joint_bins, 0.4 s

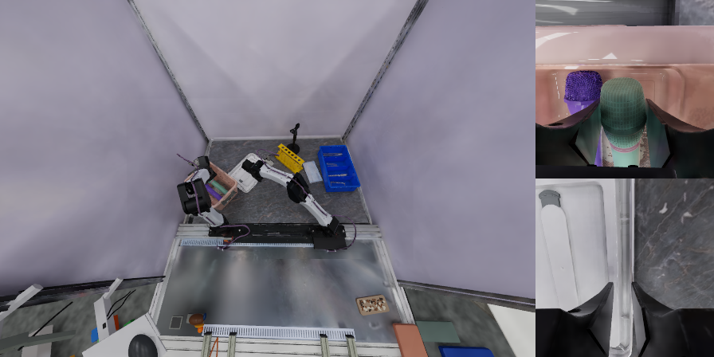R joints 55 146 133 -64 32 93, 361 112 46, 53 -13 -83, -59 -76 -26, 21. L joints 18 94 54 -18 -21 -27, 336 462 62, 37 49 -79, 78 -62 -2, 45. Camera -164 12 955, 49 4 -87, 1 -100 -4

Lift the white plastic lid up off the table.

128 129 129 126 128 128 66 128 128 128 128 128 128 0
